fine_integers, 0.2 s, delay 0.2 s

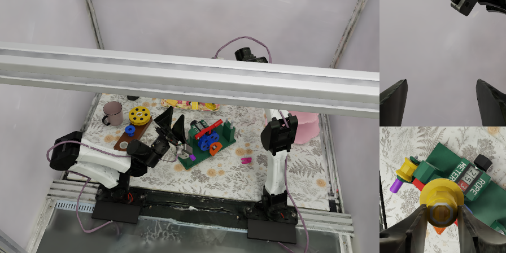R 319 -37 305, -1 81 -59, 95 -17 -25, 27. L 162 84 371, 66 -55 52, 19 -54 -82, 62. Camera -585 -59 1262, 62 8 -78, 13 -99 0
31860,-3682,30493,-18419,-13555,-6770,2733,16240,8395,37058,-7389,11134,-22758,6168

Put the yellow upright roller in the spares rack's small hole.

27531,1416,38091,-16522,-10117,-5004,0,16235,8412,37078,-7391,11119,-22770,6232
